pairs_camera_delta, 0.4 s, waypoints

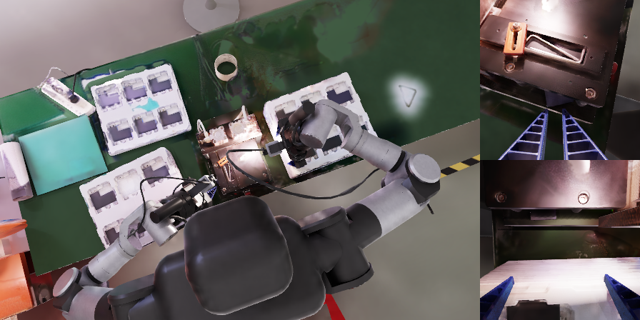R 150 -38 1088, -27 24 93, -36 -92 14, 103. L -93 89 1097, 54 -32 78, 62 77 -11, 19. Camera 1176, 0 -15 -99

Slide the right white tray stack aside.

R: position x=+4 y=-1 z=-1 rotation rx=-0.2 ry=-0.5 rz=-0.2 | L: position x=+3 y=+2 z=+3 rotation rx=-0.4 ry=+0.6 rz=-0.3 grip=-1
